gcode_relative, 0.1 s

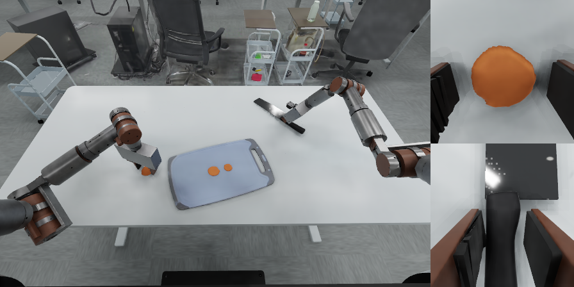R 830 -347 32, 34 28 -90, 64 -77 0, 26. L 569 264 17, 0 0 -100, -37 -93 0, 59. Base. Head 0 53. Camera 156 3 721, 60 -1 -80, -1 -100 1

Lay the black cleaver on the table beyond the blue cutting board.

T1 G91 G1 X0.5 Y-0.1 Z-0.1 A0.0 B0.0 C0.0 S9.1
T2 G91 G1 X0.0 Y0.0 Z0.0 A0.0 B0.0 C0.0 S59.7
